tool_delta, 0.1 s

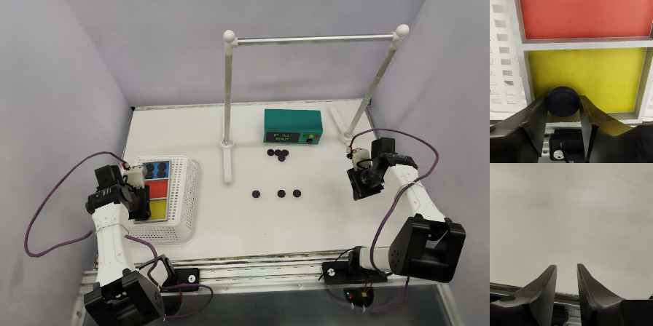R 384 825 362, -7 97 23, 95 0 30, 22. L -341 799 292, -3 93 37, 100 -1 10, 29. Camera 926, -1 86 52, 100 1 0

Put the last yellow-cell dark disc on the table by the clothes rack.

R500500500500500500499 L515517466499498501489
